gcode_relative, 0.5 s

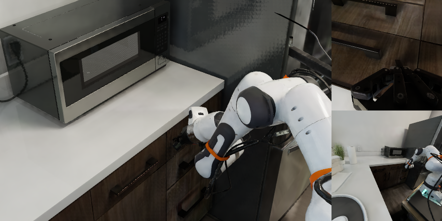R 653 -452 -106, 65 -34 -68, 19 94 -29, 0. Camera 65 723 909, 39 -73 -56, -88 -47 0

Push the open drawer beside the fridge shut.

G91 G1 X0.3 Y0.2 Z0.0 A0.0 B0.0 C0.0 S0.5
